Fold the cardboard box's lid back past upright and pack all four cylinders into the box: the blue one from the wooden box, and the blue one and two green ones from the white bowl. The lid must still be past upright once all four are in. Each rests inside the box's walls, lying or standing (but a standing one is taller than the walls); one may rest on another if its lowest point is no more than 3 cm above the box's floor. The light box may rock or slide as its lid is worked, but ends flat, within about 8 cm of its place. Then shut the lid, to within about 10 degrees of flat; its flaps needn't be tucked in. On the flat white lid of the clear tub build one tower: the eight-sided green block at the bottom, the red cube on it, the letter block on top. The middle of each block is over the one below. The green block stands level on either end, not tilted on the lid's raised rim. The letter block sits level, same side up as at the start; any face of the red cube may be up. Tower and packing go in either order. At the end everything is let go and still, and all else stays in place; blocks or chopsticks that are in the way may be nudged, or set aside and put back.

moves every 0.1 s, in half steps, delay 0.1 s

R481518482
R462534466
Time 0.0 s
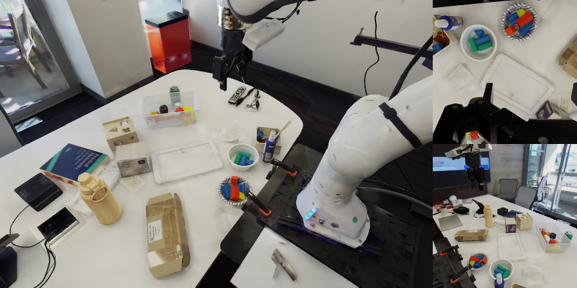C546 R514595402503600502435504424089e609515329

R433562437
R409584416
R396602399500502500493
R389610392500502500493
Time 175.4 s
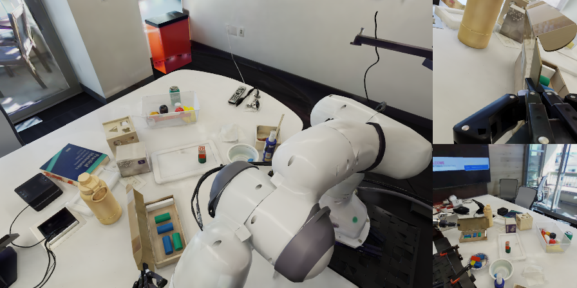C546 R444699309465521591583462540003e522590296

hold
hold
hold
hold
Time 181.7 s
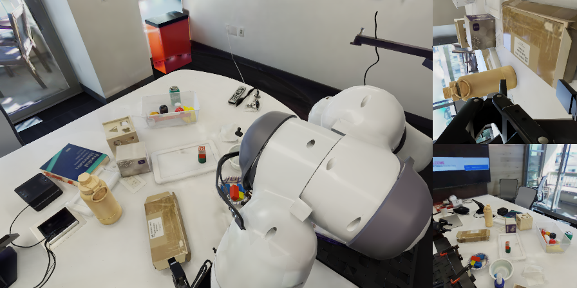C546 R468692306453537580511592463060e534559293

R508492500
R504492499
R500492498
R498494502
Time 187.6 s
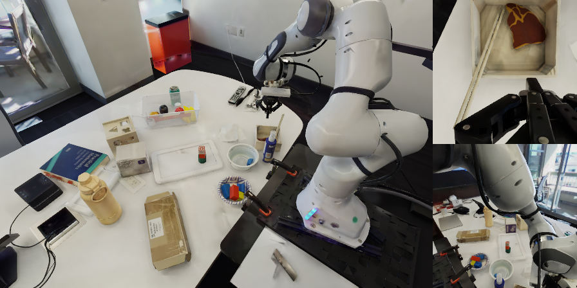C546 R570697489497597476401500513000e584552417

R514536529
R505522515
R504512509
R503508505
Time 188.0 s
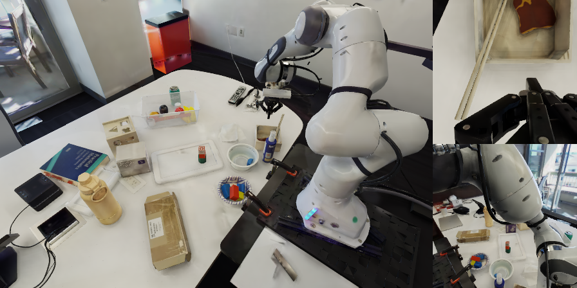C546 R573702495496597476401500514000e585559421

R504508503
R504510503
R504510503
R502506502
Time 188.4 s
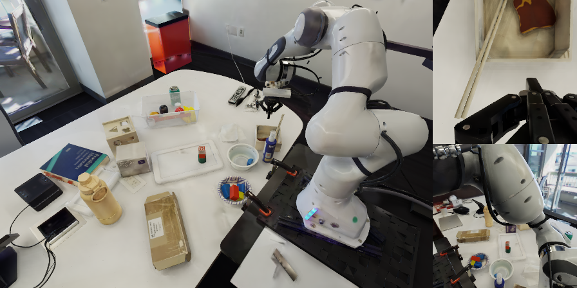C546 R573702495496597474401500514000e585561422

R502502500
hold
R502496498
R500496498
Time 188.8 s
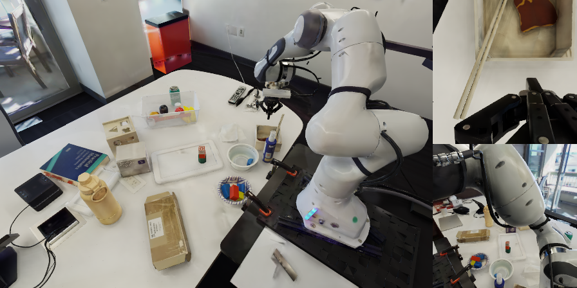C546 R573704496496596474401500514000e585562422

R500496498
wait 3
R500498498
R500498498
R501516496
R502536492
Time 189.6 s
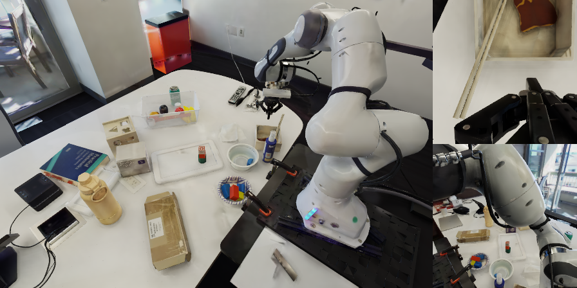C546 R573704496496596474401500514000e586562422

R500556490
R500572492
R499570496
R500564500504498499500
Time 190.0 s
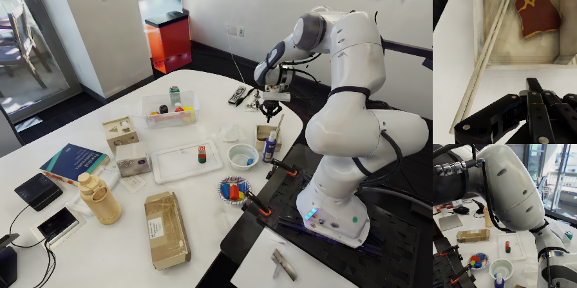C546 R573709493496596472401500514000e586565423

R500546502506498499500
R498530502506498499500
R498518500506500499500
R497512493
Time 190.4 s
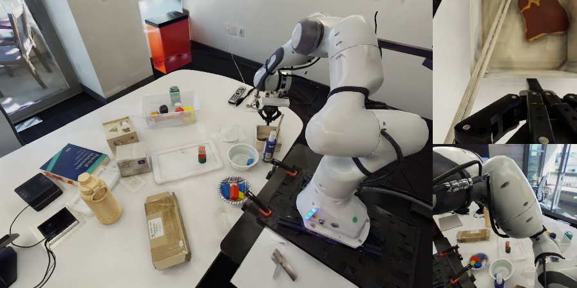C546 R573714491496596472401500514000e586568424

R497510487
R495508483
R496506479
R495502476
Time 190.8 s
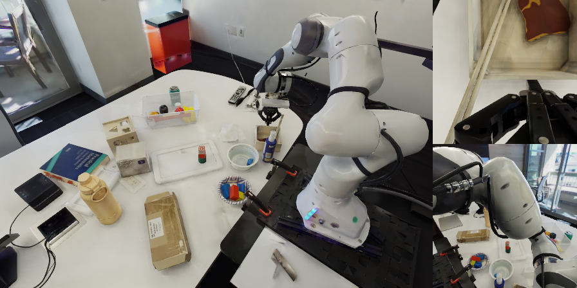C546 R573716490496596472401500514000e586568424

R497498475
R497496475
R498496479
R497496485
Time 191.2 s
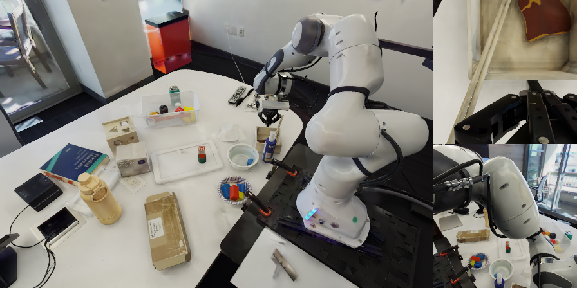C546 R572716488496596472401499513000e586567424

R500494500
R501494515
R502476519
R502458521
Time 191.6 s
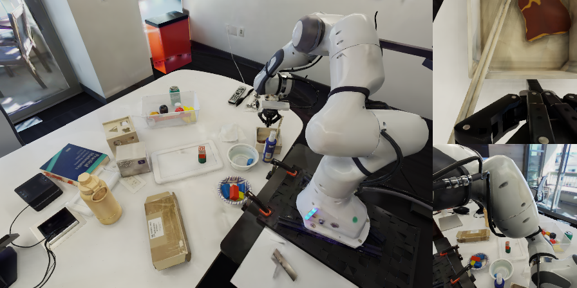C546 R572716487496596472401499513000e586566424

R502426519
R503400515
R502380509500500498515
R502368502500500498515
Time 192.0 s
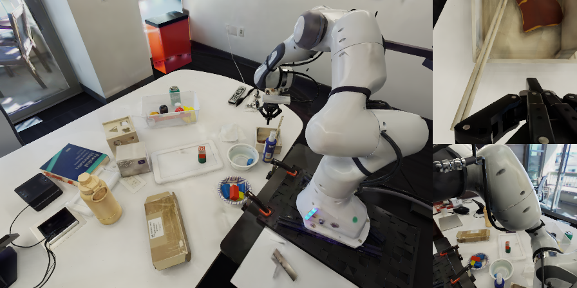C546 R573707491496596474401500513001e586561422

R501364496500502498540
R498364489498502500540
R497384487498502500540
R495404485500502502540
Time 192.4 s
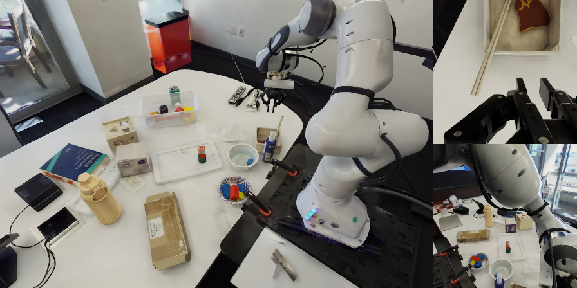C546 R574690494498597474401501512023e586552417

R493442484500502502540
R491474482500504502540
R491494484499504504536
R491502486499504504527
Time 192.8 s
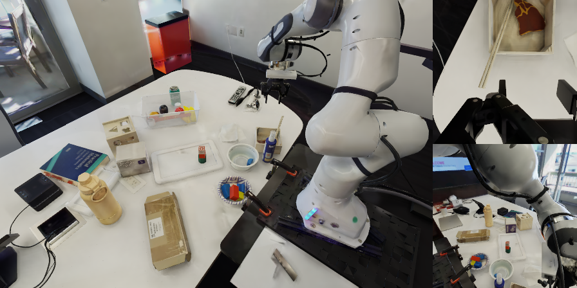C546 R574678494498597474401502512067e586545413

R490502488500504502517
R491500492500502502507
R493498494
R495496497
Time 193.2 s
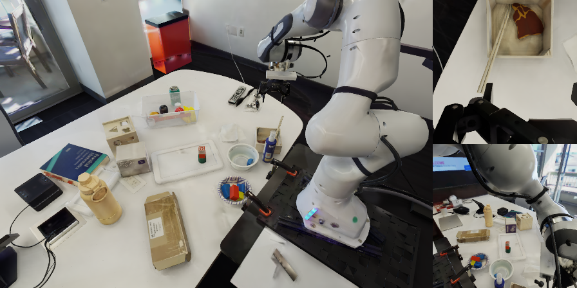C546 R573678492497596473401501513089e586545413

R498496500
hold
hold
hold
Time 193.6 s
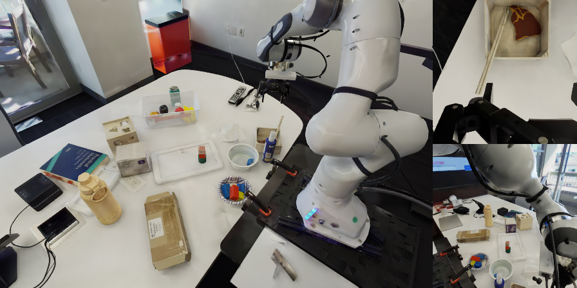C546 R573678492497596473401501513089e585544412

R502504502
R500504502
R500504502
hold
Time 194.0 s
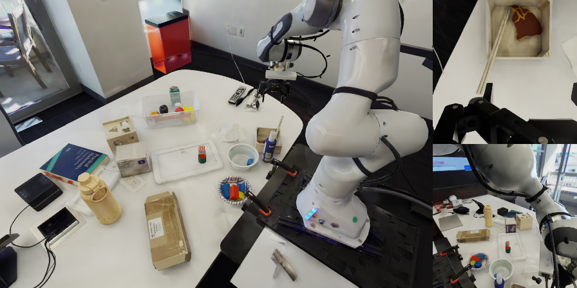C546 R573678492497596473401501513089e585544412

hold
hold
hold
hold
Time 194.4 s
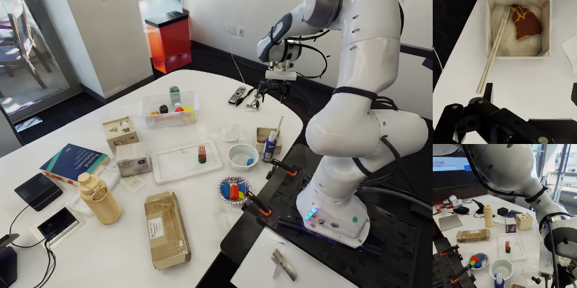C546 R573678492497596474401501513089e585544412

hold
hold
hold
hold
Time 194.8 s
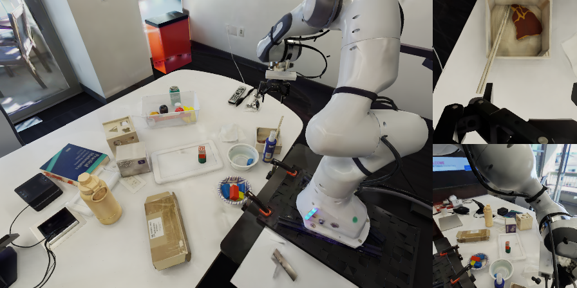C546 R573678492497596474401501513089e585544412

hold
hold
hold
hold
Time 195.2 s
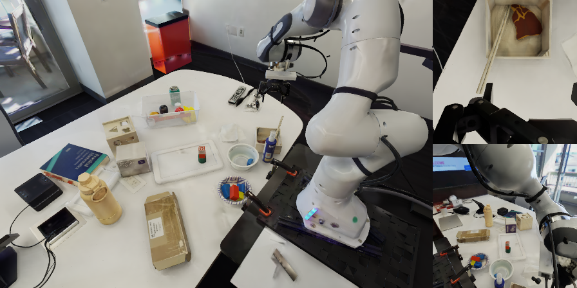C546 R573678492497596474401501513089e585544412

hold
hold
hold
hold
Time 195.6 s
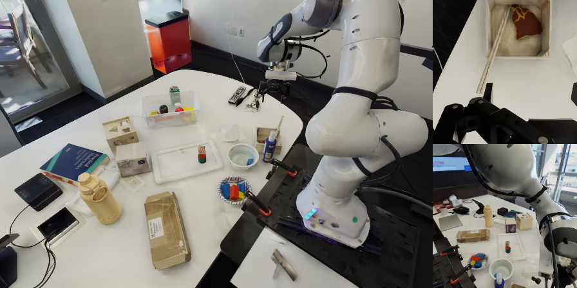C546 R573678492497596474401501513089e585544412

done
